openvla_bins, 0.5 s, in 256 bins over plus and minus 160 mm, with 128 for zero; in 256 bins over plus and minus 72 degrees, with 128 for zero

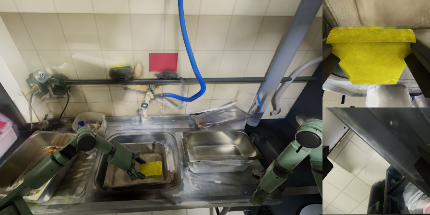R 378 346 613, -6 80 60, 70 -39 59, 75. L -87 305 748, 62 61 50, -5 -60 80, 63. Base. Camera 836, 2 -80 -60

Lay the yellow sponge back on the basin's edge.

128 128 128 128 128 128 255 133 126 90 129 139 133 197 128 128 128
